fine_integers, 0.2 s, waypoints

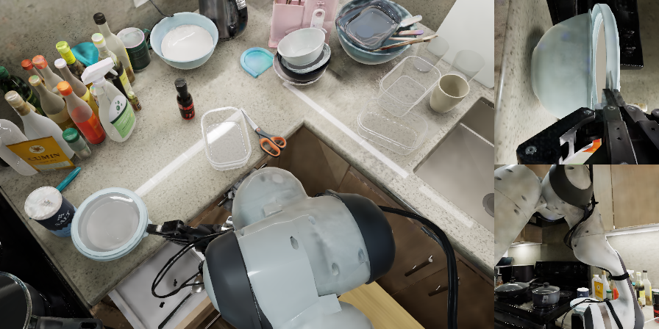R 547 -4 98, 79 61 -2, 2 0 100, 3. Camera 173 30 1000, 34 -32 -88, -68 -73 0
54657,-370,9819,8450,16899,16761,310

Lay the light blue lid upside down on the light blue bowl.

55096,-526,9067,8232,16766,16772,11
